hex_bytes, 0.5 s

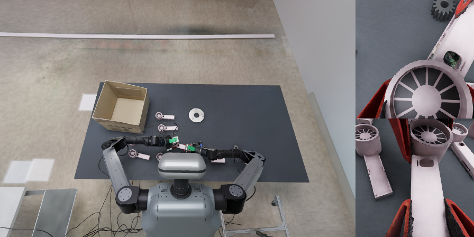R 76 1150 245, -77 55 32, 28 -16 95, 32. L -11 1156 277, 55 82 14, 25 0 -97, 58. Camera 1246, 1 92 39, 100 -2 0

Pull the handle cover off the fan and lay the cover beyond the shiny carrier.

8D783B6E4800800800FFF800800800800800800D34
